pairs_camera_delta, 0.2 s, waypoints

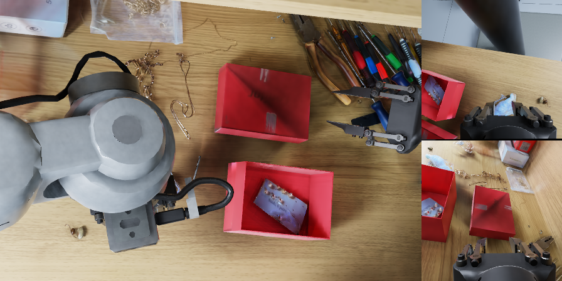R 179 -46 907, -83 -18 53, 16 -98 -8, 42. L -83 90 776, 0 32 95, -97 21 -7, 33. Camera 859, 26 -21 -94

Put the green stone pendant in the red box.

R: position x=+0 y=+0 z=+0 rotation rx=+0.0 ry=+0.1 rz=-0.1 grip=+1 | L: position x=-33 y=+5 z=-3 rotation rx=-0.2 ry=-0.2 rz=+3.6 grip=-1
